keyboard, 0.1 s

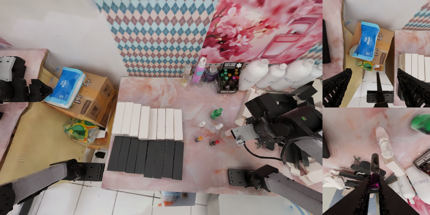R 376 556 116, 31 94 17, -32 -6 94, 16. L -441 391 221, 1 87 49, 100 0 -2, 94. Camera 705, -2 93 36, 100 2 0

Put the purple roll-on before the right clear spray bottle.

R> a9 f3 s5 x16
